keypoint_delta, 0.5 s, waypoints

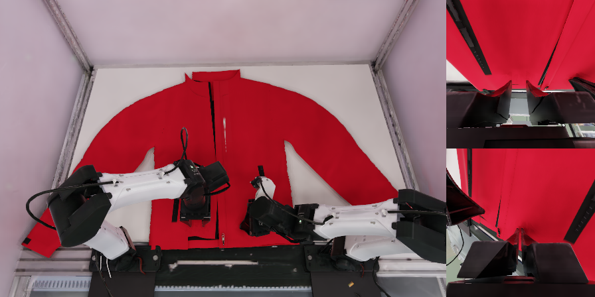R 40 921 264, -55 72 41, 83 47 29, 0. L -102 909 272, -3 100 5, 100 3 -1, 28. Camera 954, -2 87 49, 100 3 0

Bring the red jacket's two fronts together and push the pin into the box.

R505506498507507496508506496 L503512502499500503508502503
